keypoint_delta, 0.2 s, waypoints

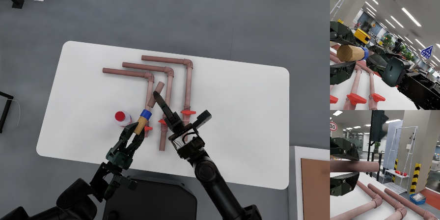R -34 773 227, -50 21 84, 24 97 -10, 25. L -98 761 98, 48 8 87, 51 78 -36, 32. Camera 964, 0 98 21, 100 0 0

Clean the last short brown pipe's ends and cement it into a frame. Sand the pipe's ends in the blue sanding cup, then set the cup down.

R503500501497528492499472508 L487498502491476506525525485
